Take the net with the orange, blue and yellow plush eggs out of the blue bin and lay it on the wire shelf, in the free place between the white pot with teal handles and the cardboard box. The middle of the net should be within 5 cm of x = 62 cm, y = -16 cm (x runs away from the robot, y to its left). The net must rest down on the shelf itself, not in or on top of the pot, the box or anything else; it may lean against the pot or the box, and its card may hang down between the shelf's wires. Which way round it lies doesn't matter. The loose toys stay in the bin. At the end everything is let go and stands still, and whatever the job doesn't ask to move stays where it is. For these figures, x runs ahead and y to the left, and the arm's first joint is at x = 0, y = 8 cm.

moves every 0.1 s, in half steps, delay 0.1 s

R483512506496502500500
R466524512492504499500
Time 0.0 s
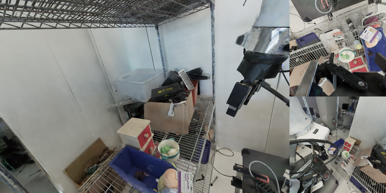C521 R560556330479596517418492443088e650473228

R443540521486506500500
R422550529480508502500
R413552536476510501500
R408554541472512501500
R406556543470514500500
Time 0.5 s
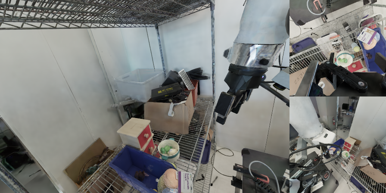C521 R552564331479597509417487446088e642467238

R406556545468514500500
R406558543466516500500
R406560543464516500500
R415554538466514500500
R418554532466512498500
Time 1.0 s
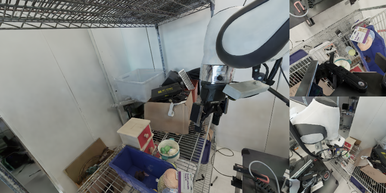C521 R538575336479597492412477458088e625463258

R418554530464512500500
R422548527466510500500
R422552525466510500500
R420558525466510500500
R421558523468508502500
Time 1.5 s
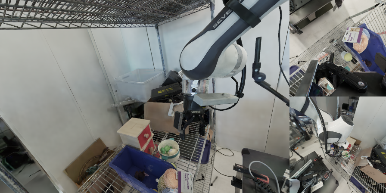C521 R526585339478594475409471471088e608466273

R421562519468508502500
R421566517469508502500
R422568515469508502500
R440548513478504501500
R447546506482502502500
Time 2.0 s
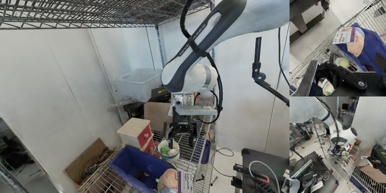C521 R515598340476588460407467484088e594474286

R452540500485502504500
R454534496485502504500
R458530495487502505500
R464526498489502505500
R472516501492502503500
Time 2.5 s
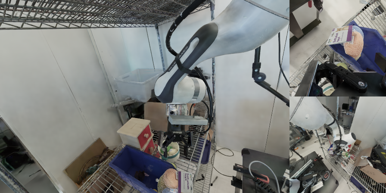C521 R508607338475585454407466488088e586480292

R478510501494500503500
R480506502496500503500
R480506500495500505500
R480508498495500505500
R482510500
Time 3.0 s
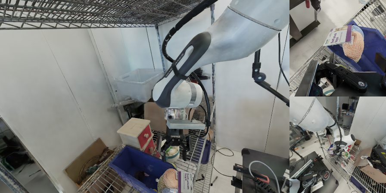C521 R506611337475584452406466489088e584483294

R482510500
R483506504
R483502506
R485498510
R485496510
